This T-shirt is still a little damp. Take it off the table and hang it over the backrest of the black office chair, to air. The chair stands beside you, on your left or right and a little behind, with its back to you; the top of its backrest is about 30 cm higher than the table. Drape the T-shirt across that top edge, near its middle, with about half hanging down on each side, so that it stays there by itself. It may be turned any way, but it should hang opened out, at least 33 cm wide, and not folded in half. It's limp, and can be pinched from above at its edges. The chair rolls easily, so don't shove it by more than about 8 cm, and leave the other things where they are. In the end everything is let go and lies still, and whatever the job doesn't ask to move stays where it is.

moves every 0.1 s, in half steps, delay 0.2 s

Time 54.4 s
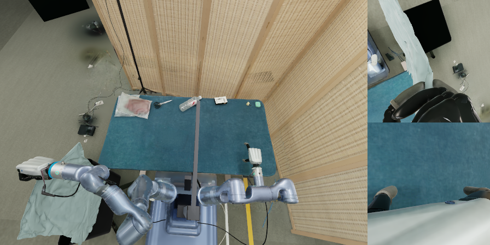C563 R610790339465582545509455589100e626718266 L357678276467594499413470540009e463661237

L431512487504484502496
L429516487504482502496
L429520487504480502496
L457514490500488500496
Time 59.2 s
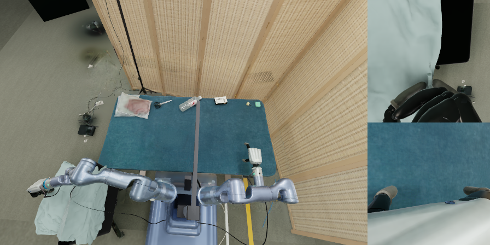C563 R610790339465582545509455589100e626718266 L301777270495600501401495511009e395689286

L506514498
L506514498500500496496
L506514498
L502508500
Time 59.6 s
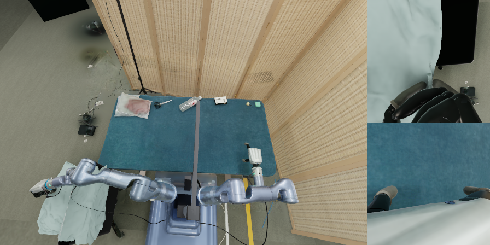C563 R610790339465582545509455589100e626718266 L302780270497600500401497511009e394690286

hold
hold
hold
hold
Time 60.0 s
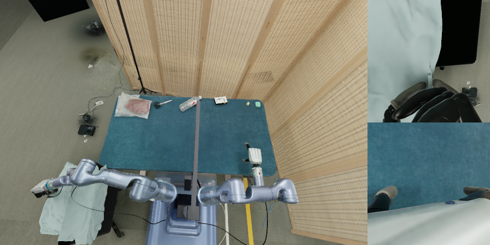C563 R610790339465582545509455589100e626718266 L302781270498600500401498511009e394690286

hold
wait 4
L500500500500500500525
L500500500500500500525
L500500500500500500514
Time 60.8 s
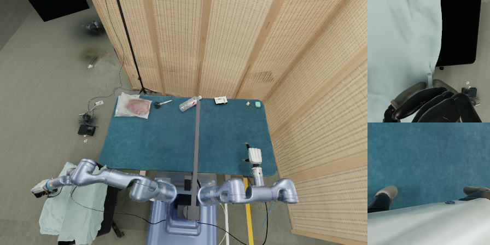C563 R610790339465582545509455589100e626718266 L302781270498600500401498511010e394690286

L500500500500500500506
hold
hold
hold
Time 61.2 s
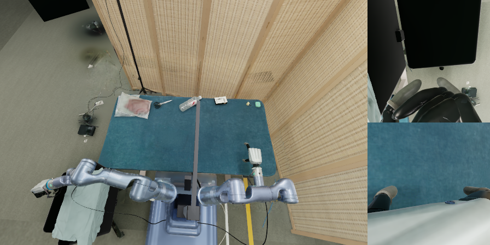C563 R610790339465582545509455589100e626718266 L302781270498600500401498511022e394690286

L500500500500500500533
L500500500500500500533
L500500500500500500517
L500500500500500500505
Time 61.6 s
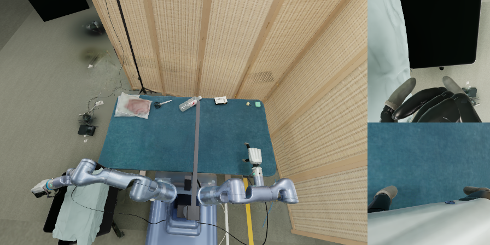C563 R610790339465582545509455589100e626718266 L302781270498600500401498511043e394690286

hold
hold
hold
L502458506500502506510
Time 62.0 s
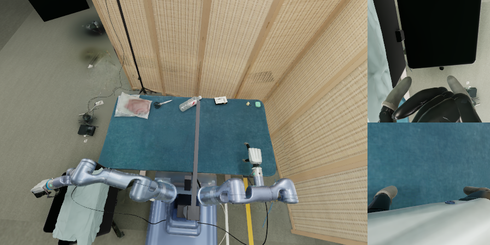C563 R610790339465582545509455589100e626718266 L302781270498600500401498511051e394689286

L505418512501504514510
L501392518503504520512
L503392518503506518510
L505394518503506516513
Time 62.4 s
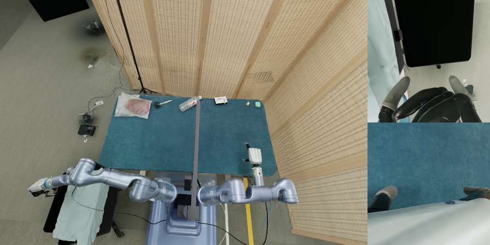C563 R610790339465582545509455589100e626718266 L303768272491600501401490513059e398682285

L505394516503506518510
L505396516505506518512
L505396518505506518510
L505394514503504518513
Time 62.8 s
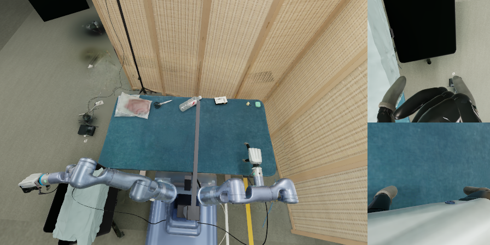C563 R610790339465582545509455589100e626718266 L304750275481598503403480516069e405671282

L505396516503504518510
L507398518505506518512
L507398516505506518510
L504438510502504510506
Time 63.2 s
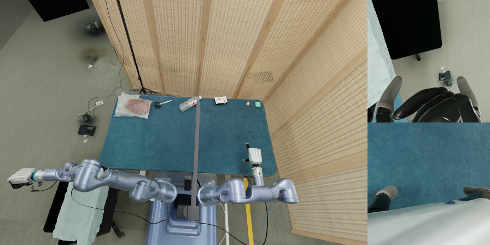C563 R610790339465582545509455589100e626718266 L305727278467594507408467520083e414661278

L502480504
L504504502
hold
hold
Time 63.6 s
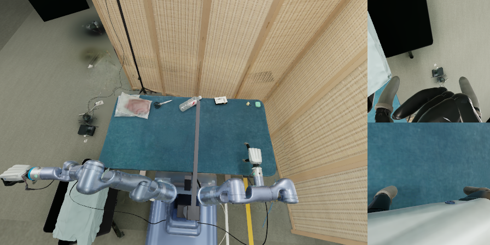C563 R610790339465582545509455589100e626718266 L306719279463593508410462521086e419658277

hold
hold
hold
hold
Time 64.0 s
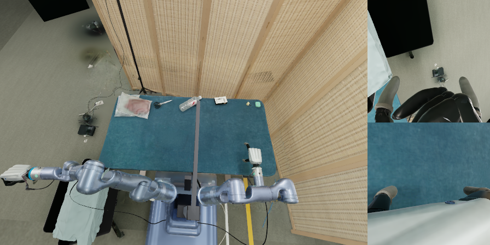C563 R610790339465582545509455589100e626718266 L306719279463593508410462521086e419658277

hold
hold
hold
hold
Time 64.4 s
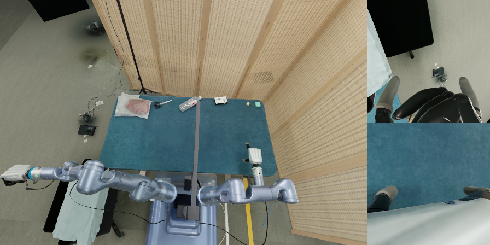C563 R610790339465582545509455589100e626718266 L306719280463593508410463521086e419658277

hold
hold
hold
hold
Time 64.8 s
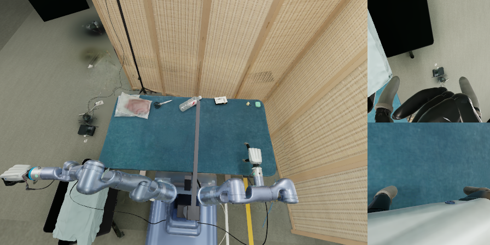C563 R610790339465582545509455589100e626718266 L306719279464593508410463521086e419658277

done
